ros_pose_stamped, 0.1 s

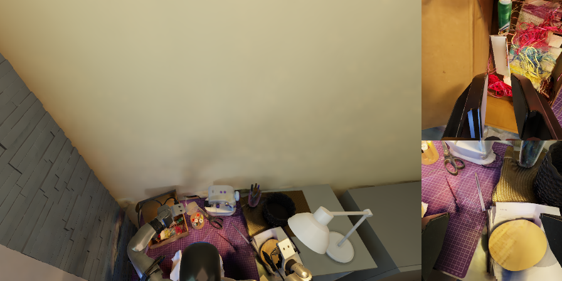R 164 -272 198, 74 35 -58, 39 -92 -5, 82. L 341 193 114, 20 5 -98, -89 -41 -21, 20. Camera -88 -34 1122, 69 0 -72, -3 -100 -3
right_pose: {position: {x: 0.1645, y: -0.2721, z: 0.1984}, orientation: {x: -0.872, y: -0.166, z: -0.446, w: 0.114}}
right_gripper: {position: 0.0818}
left_pose: {position: {x: 0.3414, y: 0.1927, z: 0.1141}, orientation: {x: -0.836, y: 0.539, z: -0.073, w: 0.078}}
left_gripper: {position: 0.0201}

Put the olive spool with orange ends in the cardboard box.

right_pose: {position: {x: 0.1645, y: -0.2722, z: 0.1985}, orientation: {x: -0.872, y: -0.167, z: -0.446, w: 0.114}}
left_pose: {position: {x: 0.3336, y: 0.1828, z: 0.1167}, orientation: {x: -0.818, y: 0.565, z: -0.062, w: 0.087}}
left_gripper: {position: 0.0212}
